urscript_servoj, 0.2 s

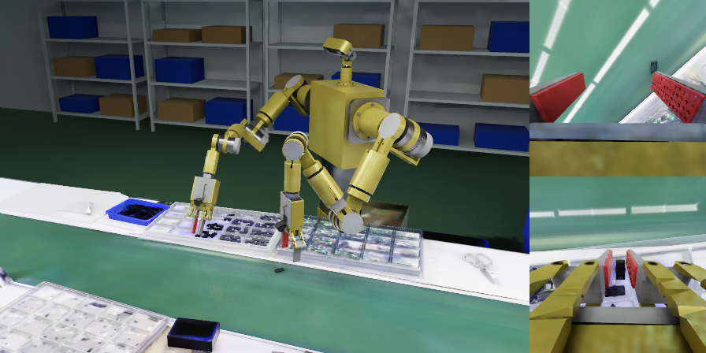R joints -39 106 -158 54 33 -61 -164, 621 32 50, 34 37 -86, 74 -68 0, 19. L joints -121 -83 108 -117 -26 143 -33, 408 429 113, 0 -1 -100, -1 -100 1, 83. Camera 958 1672 870, -33 -88 -34, -94 35 0
servoj([-0.6817, 1.8463, -2.7536, 0.9372, 0.5711, -1.0695, -2.8685]) # right
rq_move(196) # right
servoj([-2.1144, -1.4525, 1.8840, -2.0431, -0.4519, 2.4914, -0.5796]) # left
rq_move(0) # left

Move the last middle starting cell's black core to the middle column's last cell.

servoj([-0.6784, 1.8429, -2.7531, 0.9471, 0.5698, -1.0803, -2.8613]) # right
rq_move(189) # right
